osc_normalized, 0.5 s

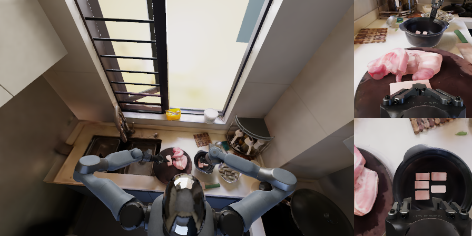R 420 -173 314, 19 12 -97, 0 -99 -13, 44. L 425 111 281, 15 -80 -57, -98 -18 0, 0. Camera -56 25 1433, 64 4 -76, 8 -100 2

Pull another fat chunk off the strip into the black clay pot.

[-0.006, -0.005, 0.055, 0.000, 0.000, 0.000, 0.14, 0.000, -0.001, 0.002, 0.000, 0.000, 0.000, 1.00]
